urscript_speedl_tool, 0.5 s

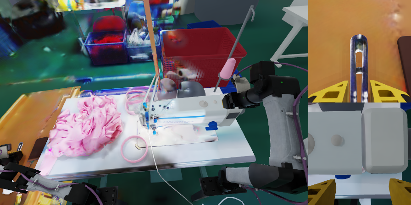R 337 508 392, -4 89 45, 100 0 8, 55. L -888 875 313, -14 56 82, 98 -2 19, 18. Camera 907, -2 78 62, 100 3 0

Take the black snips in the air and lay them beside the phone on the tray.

speedl(in_tool([0.000, 0.000, 0.000, 0.00, 0.00, 0.00]), a=5) # right
rq_move(103) # right
speedl(in_tool([-0.001, 0.001, 0.000, 0.00, -0.01, 0.00]), a=5) # left
rq_move(255) # left
